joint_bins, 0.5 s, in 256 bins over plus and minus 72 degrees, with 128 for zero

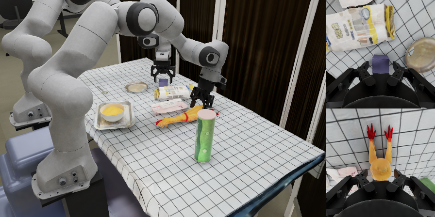R joints 14 45 -12 -87 8 109 -37, 604 -207 43, -38 -4 -92, -12 -99 9, 85. L joints 24 46 -36 -99 35 133 55, 653 154 40, 0 -1 -100, -78 63 0, 78. Camera -143 -1017 700, 48 71 -51, 83 -56 0

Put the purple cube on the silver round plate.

128 123 128 128 127 123 129 254 127 130 130 129 129 129 127 113
